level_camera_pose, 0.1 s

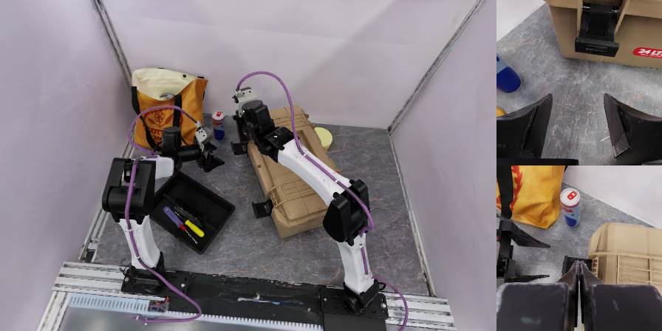R -4 710 616, -36 46 81, 91 -1 41, 0. L -90 845 602, 87 27 42, 44 -3 -90, 68. Camera 953, 2 84 55, 100 -3 0
R499677404464546581591499541000 L477711400587527542544497410068

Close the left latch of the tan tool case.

L487713399592522533534498406068
